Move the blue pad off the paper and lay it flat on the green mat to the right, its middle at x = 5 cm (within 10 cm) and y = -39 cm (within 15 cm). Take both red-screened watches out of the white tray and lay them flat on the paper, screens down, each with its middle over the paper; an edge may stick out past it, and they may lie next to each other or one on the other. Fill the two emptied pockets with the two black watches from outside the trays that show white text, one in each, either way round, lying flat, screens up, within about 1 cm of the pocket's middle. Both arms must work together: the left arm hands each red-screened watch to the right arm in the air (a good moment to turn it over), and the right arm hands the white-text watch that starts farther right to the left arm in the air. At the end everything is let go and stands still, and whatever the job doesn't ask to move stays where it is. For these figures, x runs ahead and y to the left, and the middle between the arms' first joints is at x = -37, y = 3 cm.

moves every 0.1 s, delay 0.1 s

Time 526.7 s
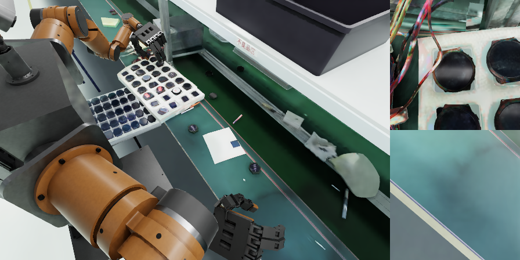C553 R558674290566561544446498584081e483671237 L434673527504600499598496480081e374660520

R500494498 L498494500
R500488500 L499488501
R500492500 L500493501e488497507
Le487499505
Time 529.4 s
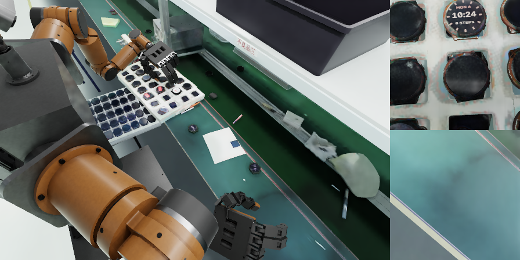C553 R558670290566561544446497584081e481671236 L460677474504600495598496481081e373674489

L574481409484501492500e538491443
L568473393487504493500e538483441
L557466383490506494500e535477443
L540462382495507494500e528474448
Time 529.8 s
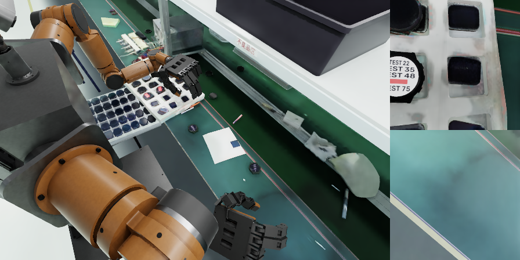C553 R558670290566561544446497584081e481671236 L492668433514595474596480482080e388669465

L524462394498508494500e521475456
L511468418500507494500e515479468
L503479452501504496500e507487481
L500492483e502496493
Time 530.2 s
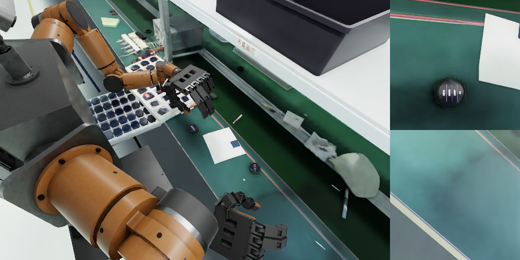C553 R558670290566561544446497584081e481671236 L502654393520593470592472473080e397659448

L500498497
hold
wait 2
R503502503500499501500e502501501
R513507510499498504500e508502503
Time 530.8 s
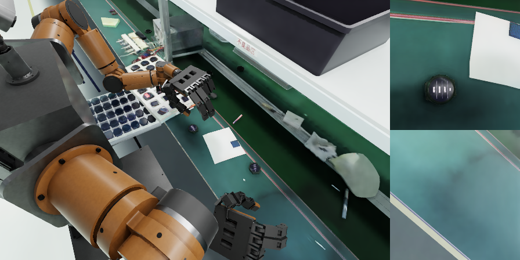C553 R558670290565561545446497584081e481671237 L502653390520593470592471472080e398658447

R526511521499495508500e516504507
R536514531499492511500e524504509
R541514540499490513500e531504512
R543510550499486514500e535503514
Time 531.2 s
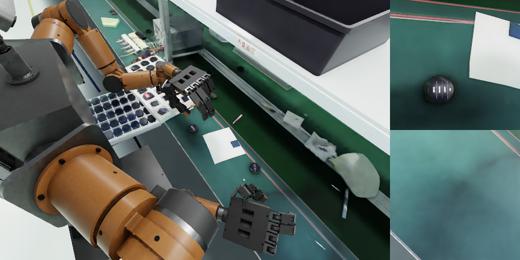C553 R570676302551571548438491578081e489672240 L502653390520593470592471472080e398658447

R541504558500483514500e538500515
R536496564501480513500e540498517
R528485568502478510500e540495516
R520474568504477508500e539493517
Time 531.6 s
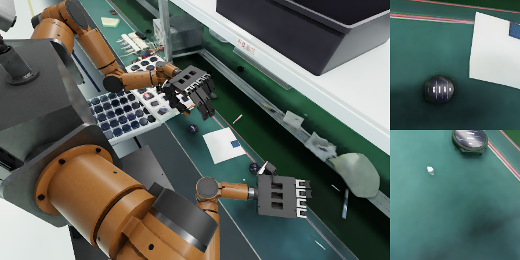C553 R587678329518580558422476558081e506672246 L502653390520593470592471472080e398658447

R512465566505476505500e536491515
R504459558505477502500e533489513
R498457549504479500500e529489511
R495459539504483499500e523490510
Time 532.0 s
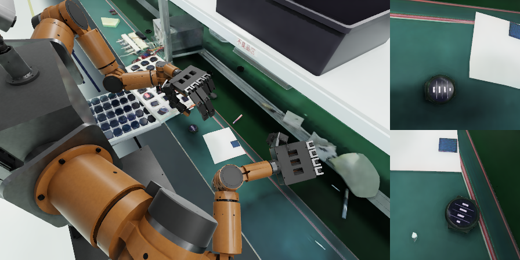C553 R590663357489577563409467524081e521668253 L502653390520593470592471472080e398658447

R494467527504487499500e516492507
R496480514503493499500e509495502
R499493504e503498501
hold
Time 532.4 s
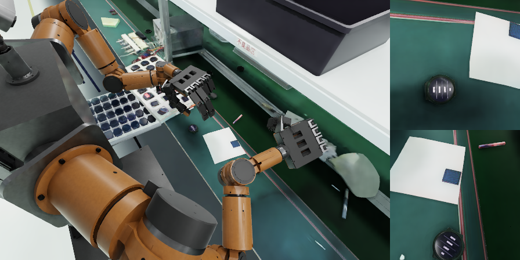C553 R588652367480574564406468508081e527665256 L502653390520593470592471472080e398658447

hold
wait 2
L502506501501500502500e502499501
L508521503506499507500e508496505
L514537509512498512500e515492511
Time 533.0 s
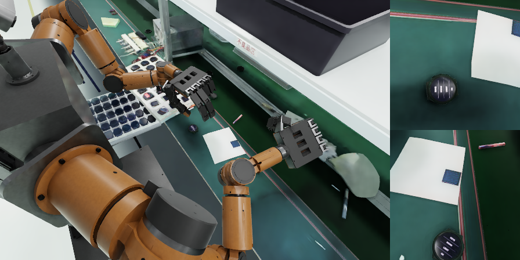C553 R587652367480574564406468508081e527665256 L503656391517595472593475472080e399658448

L519548518516497514500e520488516
L522552528518494516500e523485518
L522550538519492516500e524482519
L521543545519491514500e523480519
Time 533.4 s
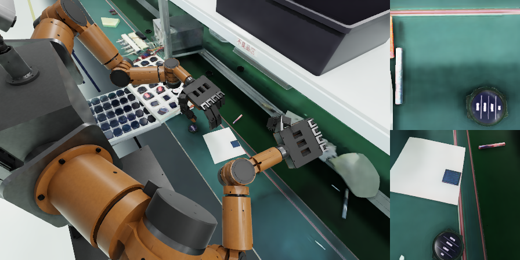C553 R587652367480574564406468508081e527665256 L511678400494600497597505477080e408652454

L519533545516491511500e520481517
L515522538513493507500e515484513
L508511524508495504500e509490507
L503503509502498501500e503497502
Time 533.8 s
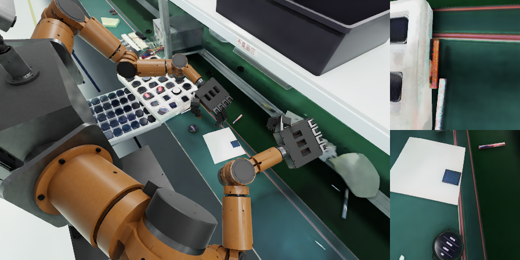C553 R587652367480574564406468508081e527665256 L517691418477596517597524492080e415645461

hold
hold
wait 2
R498499504499498499500e502499500
R491498514498494497500e506496501
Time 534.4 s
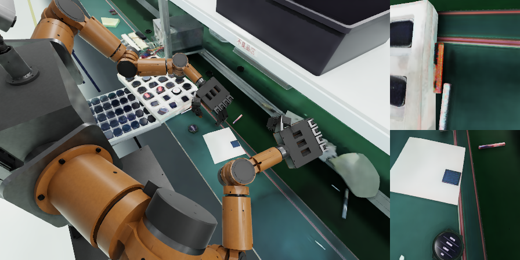C553 R587652367480574564405468507081e528665256 L518691419477596517597525493081e416645461

R483497525496488494500e511493502
R474498534494483491500e516489504
R467501539493480490500e520485505
R462507540490477488500e523482507
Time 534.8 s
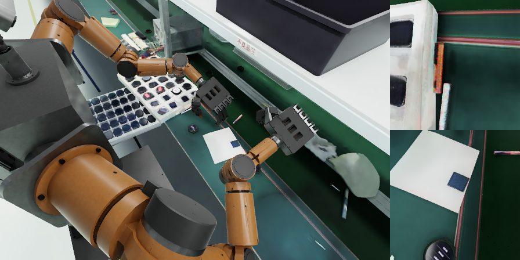C553 R577651380475581554403478488081e533661257 L518691419477596517597525493081e416645461

R459513536488475486500e524479507
R460521529487475487500e524477506
R463528521486475487500e524475505
R468534510485475487500e523473503
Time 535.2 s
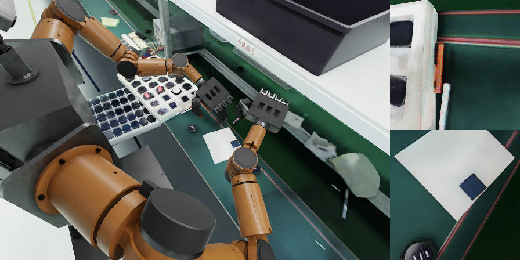C553 R558659395477594527412492453081e543652260 L518692419477596517597525493081e416645461

R477538499485477489500e521473502
R485539491485479490500e519473501
R493538484485481491500e517474501
R500534479486484493500e514476499
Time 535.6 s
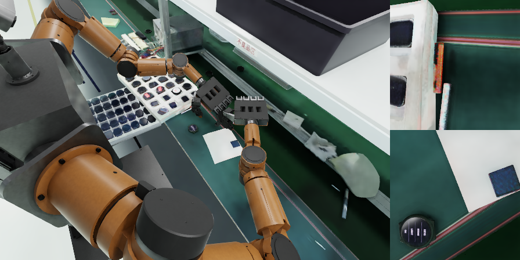C553 R548676393489599497433491426081e552640261 L518692419477596517597525493081e416645461

R505529476488487495500e511479498
R508524476489489496500e509482497
R507518479491492498500e508483498
R507512483494495498500e505489497
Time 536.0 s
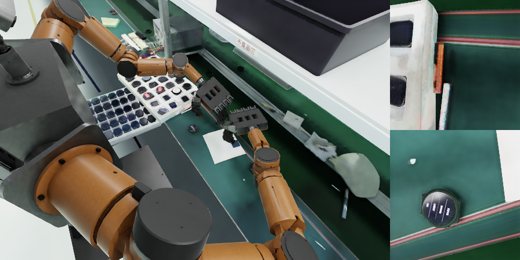C553 R549688383498598478448480417081e557632260 L518692419477596517597525493081e416645461

R504506490497497499500e502494498
R502502497e501498499
hold
hold
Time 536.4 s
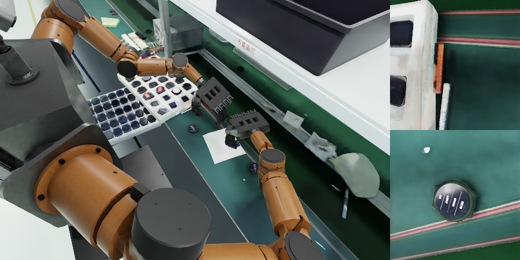C553 R551691380501597474451478416081e558629260 L518692419477596517597525493081e416645461

hold
hold
R500506500 L500505500500500500540
R500512500 L500511500500500500540
R499509500 L499508499500500501526
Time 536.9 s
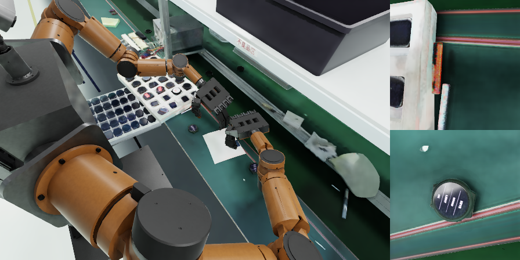C553 R551693380501597474451478416081e558630260 L518693419477596518597525493115e416645461

R499503500 L499506500500500501515e501499508
L501508500e500500509
R500504499 L500509501
R500509500 L500506500
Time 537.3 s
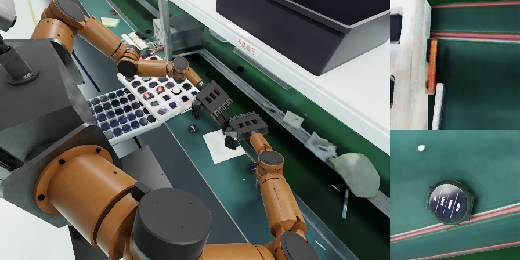C553 R551694380501597474451478416081e557632260 L518697419476596518596525493135e416645463

R499509500 L500505500
R499507500 L500503500
R500504500 L500503500e500500507
R500502500 L500503500e500500508
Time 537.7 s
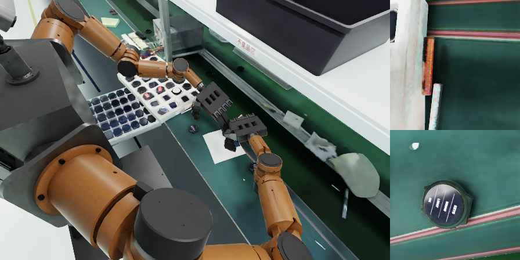C553 R551697380501597474451478416081e555635260 L518699419476596517596525493135e416645463

R500502500 L500503501
R500502500 L500502500
hold
hold
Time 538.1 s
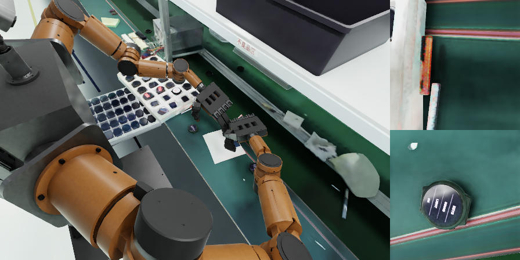C553 R551698380500597474451478416080e555635260 L518699419476596517596525493135e416645464

hold
hold
R500500500 L500500500
hold
hold
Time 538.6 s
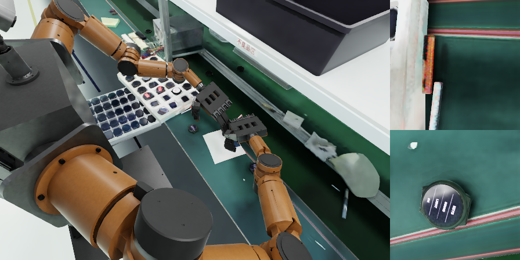C553 R551698380501597474451478416081e555636260 L517699419476596517596525493135e415645465

hold
L501502500
L501504500
L501502500
hold
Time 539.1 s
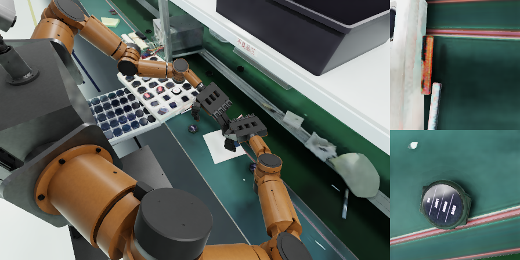C553 R551698380501597474451478416080e555635260 L517699419476596517597525493135e416645465

L500500500
hold
hold
hold
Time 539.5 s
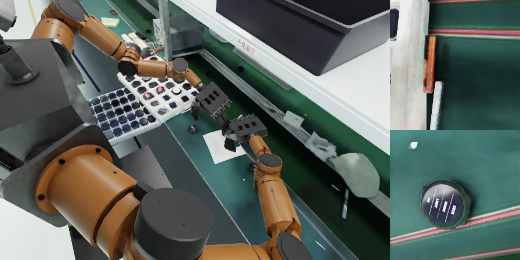C553 R551698380501597474451478416080e555635260 L517698419476596518596525493135e415645465

hold
L500501500
hold
L500501500
L500502500
hold
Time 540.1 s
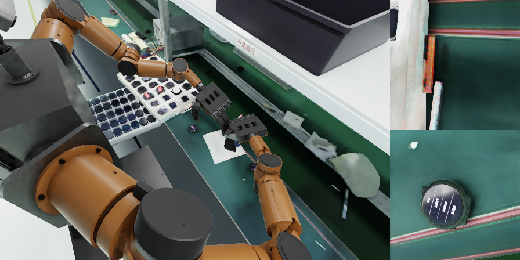C553 R551698380501597474451478416081e555635260 L517699419476595518596525493135e415645465

Le500499507
Le500499507
hold
hold
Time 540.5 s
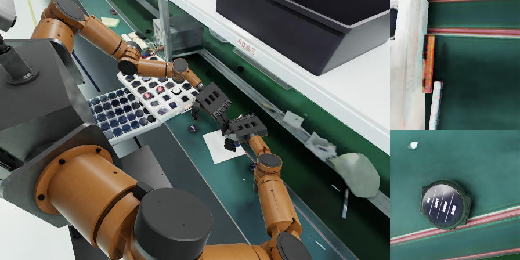C553 R551698380501597474451478416081e555635260 L517699419476595518596525493135e415645466

hold
hold
hold
hold
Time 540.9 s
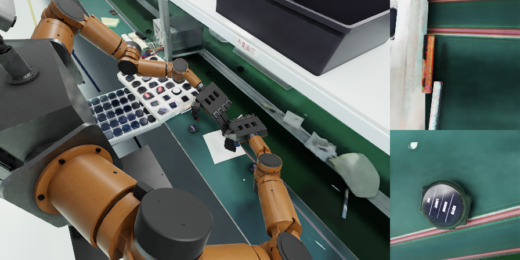C553 R551698380501597474451478416081e555635260 L517699419476596518596525493135e415645466

hold
L500501500
hold
hold
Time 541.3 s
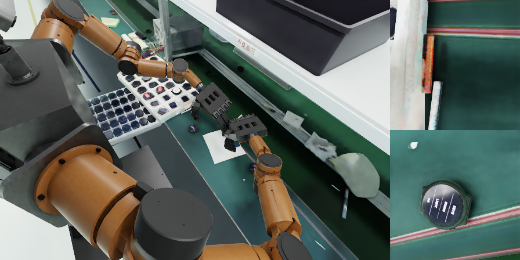C553 R551698380501597474451478416081e555635260 L517699419476596518596525493135e416645467

hold
hold
hold
L500501500
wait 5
R499500495
R499500490
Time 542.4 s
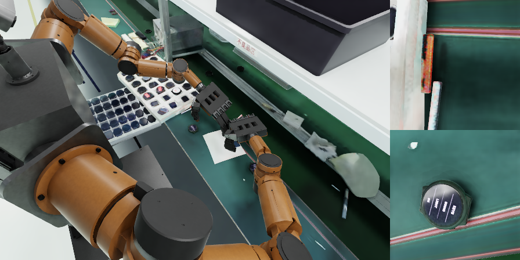C553 R551698380501597474451478416081e555635260 L517699419476596517596525493135e416645466

R500500489
R499500490
R499500490
R500500489
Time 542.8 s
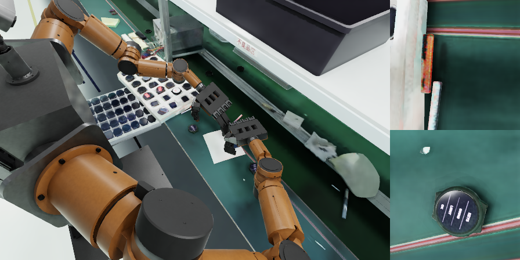C553 R550698375501597474451478416081e555635255 L517699419476596517596525493135e416645467

R500501489
R499501490 Le501499507
R499500490 Le501499508
R499500490
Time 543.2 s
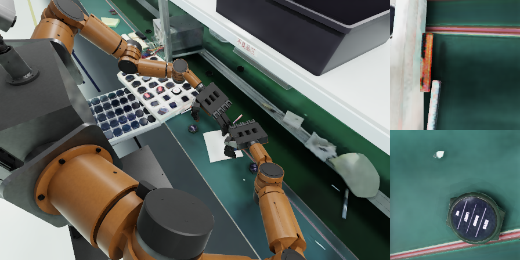C553 R550698371501597474451478416081e555635251 L517699419476596517596525493135e416645468

R499501490
R500500489
R500500489
R499501490
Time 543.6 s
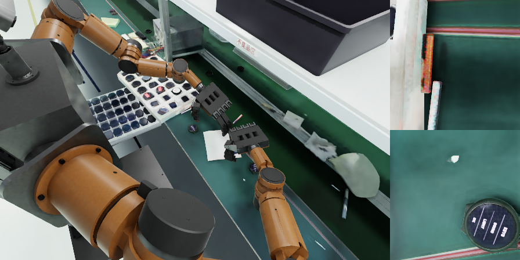C553 R550698366501597474451478416081e554635246 L517699419476596518596525493135e416645468

R499500490
R499500489
R499500489
R499500490
